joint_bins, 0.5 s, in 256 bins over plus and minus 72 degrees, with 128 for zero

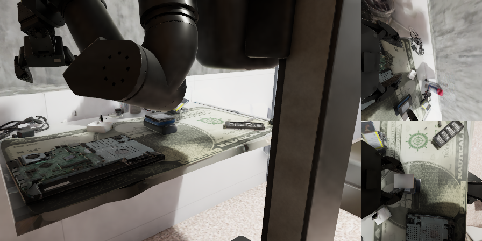R joints -63 -29 80 -94 30 -31 86, 378 -41 94, 0 0 -100, -7 100 0, 54. L joints 20 11 28 -153 -13 74 -55, 374 335 212, 77 -22 -60, -27 -96 1, 92. Camera -418 504 306, 76 -59 -27, -61 -79 0

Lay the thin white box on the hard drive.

130 133 128 132 130 134 127 37 128 128 128 128 128 128 128 255
